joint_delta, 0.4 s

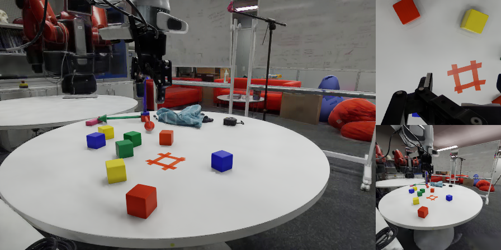R joints -6 -8 -15 -137 2 128 -10, 440 -155 226, -1 7 -100, 21 98 6, 84. Camera 14 -579 322, 79 56 -26, 58 -81 0

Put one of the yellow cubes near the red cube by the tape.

R508499533393489621626488
